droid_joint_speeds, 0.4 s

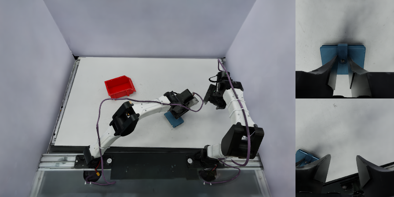R joints -8 81 69 -58 7 17, 280 -354 138, 32 -16 -93, -45 -89 0, 60. L joints -62 138 120 -47 0 -2, 262 -170 38, 22 -37 -90, -86 -51 0, 20. Camera -164 9 946, 51 0 -86, 0 -100 0

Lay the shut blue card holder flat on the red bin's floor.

[0.00, 0.00, 0.00, 0.00, 0.00, 0.00, 0.36, -0.01, 0.01, 0.01, -0.01, -0.01, 0.00, 0.91]
